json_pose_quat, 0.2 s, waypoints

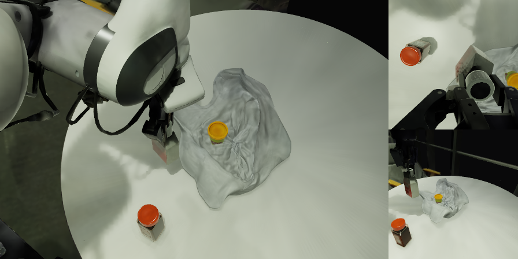R 513 104 239, -4 1 -100, 92 38 -3, 32. Camera 249 -186 873, 40 33 -85, 63 -78 0
{"arm": {"position": [0.513, 0.104, 0.239], "rotation": [0.018, -0.555, -0.832, 0.006], "gripper": 0.032}}

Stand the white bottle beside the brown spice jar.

{"arm": {"position": [0.461, 0.108, 0.242], "rotation": [0.001, -0.523, -0.852, 0.002], "gripper": 0.000}}
